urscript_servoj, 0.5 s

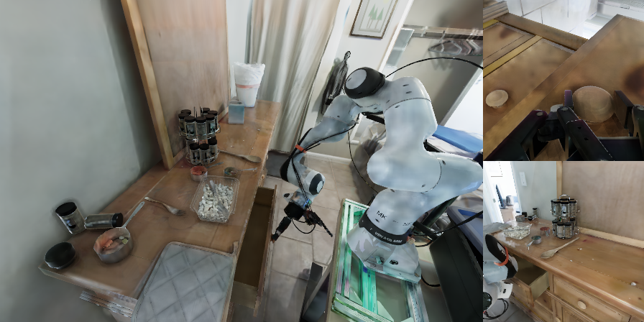R joints -67 54 33 -146 66 152 -108, 317 60 105, 24 82 -52, -14 56 82, 45. Camera 238 599 817, 37 -75 -55, -88 -47 6
servoj([-1.1617, 0.9456, 0.5718, -2.5523, 1.1604, 2.6489, -1.8919])
rq_move(123)

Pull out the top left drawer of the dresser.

servoj([-1.1237, 0.8997, 0.5400, -2.5858, 1.1094, 2.6487, -1.8497])
rq_move(173)
